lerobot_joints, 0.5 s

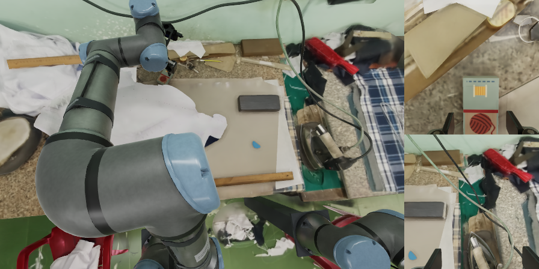R joints -73 -53 -112 -78 81 16, 370 -378 420, 48 -2 -87, -3 -100 0, 88. L joints -83 -130 -76 -64 90 38, 736 261 53, 0 0 -100, -52 -85 0, 61. Camera 291 159 748, 20 -6 -98, -9 -100 4
{"right_j1.pos": -73.0, "right_j2.pos": -52.9, "right_j3.pos": -111.6, "right_j4.pos": -77.9, "right_j5.pos": 80.9, "right_j6.pos": 16.1, "right_grip.pos": 100, "left_j1.pos": -83.0, "left_j2.pos": -129.6, "left_j3.pos": -76.3, "left_j4.pos": -64.1, "left_j5.pos": 90.0, "left_j6.pos": 38.2, "left_grip.pos": 70}

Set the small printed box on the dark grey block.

{"right_j1.pos": -73.0, "right_j2.pos": -52.9, "right_j3.pos": -111.6, "right_j4.pos": -77.9, "right_j5.pos": 80.9, "right_j6.pos": 16.1, "right_grip.pos": 100, "left_j1.pos": -83.0, "left_j2.pos": -130.2, "left_j3.pos": -76.6, "left_j4.pos": -63.4, "left_j5.pos": 89.9, "left_j6.pos": 38.1, "left_grip.pos": 70}
